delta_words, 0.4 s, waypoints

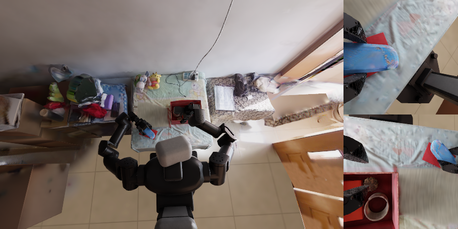R 57 1180 356, -34 94 -2, -6 0 100, 46. L -239 1312 268, 36 87 -35, -69 0 -72, 60. Camera 1349, -2 95 32, 100 2 0

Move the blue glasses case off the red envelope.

R right 0 tipaway 0 close 1 L right 97 up 13 near 25 ccw 23 close 5
